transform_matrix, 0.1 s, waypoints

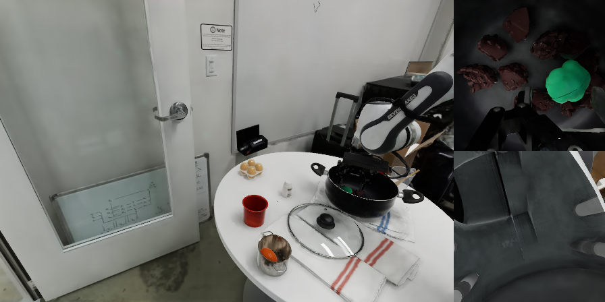R 627 -107 73, 0 0 -100, 91 42 0, 63. Camera 328 713 595, 72 -51 -46, -57 -82 2
matrix: -0.421 0.907 0.004 0.627 0.907 0.421 0.000 -0.107 -0.002 0.003 -1.000 0.073; gripper: 0.063

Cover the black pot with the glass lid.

matrix: -0.422 0.907 -0.004 0.620 0.907 0.422 -0.001 -0.104 0.001 -0.004 -1.000 0.144; gripper: 0.070
